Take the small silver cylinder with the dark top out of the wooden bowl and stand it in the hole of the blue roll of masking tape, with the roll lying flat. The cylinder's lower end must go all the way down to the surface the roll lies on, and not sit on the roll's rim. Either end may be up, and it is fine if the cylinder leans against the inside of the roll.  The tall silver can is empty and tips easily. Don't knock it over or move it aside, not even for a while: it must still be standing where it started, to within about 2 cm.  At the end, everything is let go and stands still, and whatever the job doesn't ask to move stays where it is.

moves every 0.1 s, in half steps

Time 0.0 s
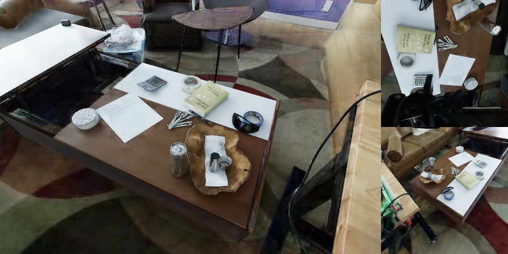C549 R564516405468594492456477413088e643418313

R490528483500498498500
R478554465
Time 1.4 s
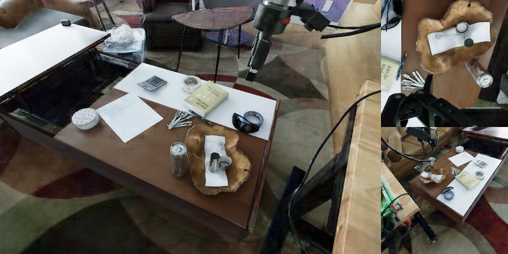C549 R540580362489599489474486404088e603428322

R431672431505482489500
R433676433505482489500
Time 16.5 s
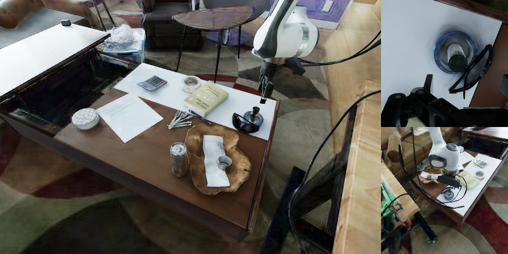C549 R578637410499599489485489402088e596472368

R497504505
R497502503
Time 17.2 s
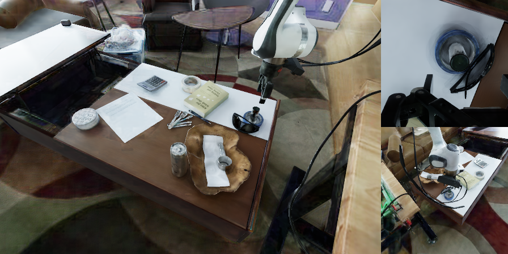C549 R577637410499599489485489402088e595472368

done
